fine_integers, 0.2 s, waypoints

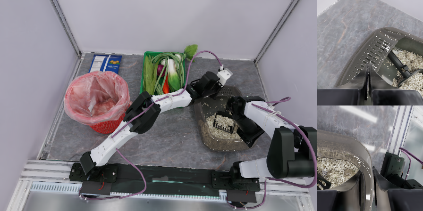R 148 -367 88, -18 -65 -74, -87 -24 43, 17. L 424 -258 96, 57 -74 -37, -79 -61 0, 0. Camera -150 32 848, 52 1 -85, 5 -100 2
14801,-36664,8787,20270,-13209,2877,1681,42414,-25809,9575,20211,-10004,13762,0

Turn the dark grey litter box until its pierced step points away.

15004,-36849,9345,19927,-12679,2466,5867,42244,-24713,10617,20489,-10131,13521,4000
